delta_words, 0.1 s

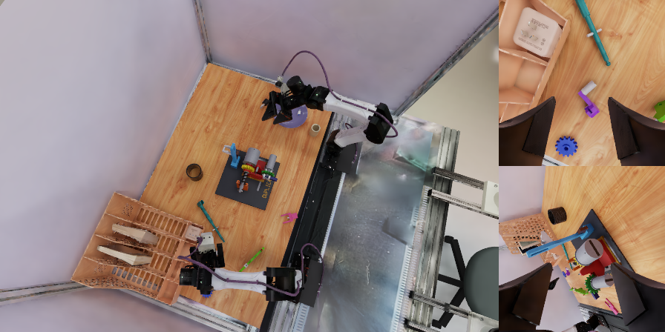R 89 1153 577, -80 60 -4, 58 79 19, 83. L -160 1239 20, -9 77 63, 99 1 12, 68. Camera 1349, 0 95 30, 100 0 0

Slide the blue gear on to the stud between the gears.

R right 0 tipaway 0 open 1 L left 5 down 14 near 33 tipnear 7 ccw 1 tipright 1 close 1
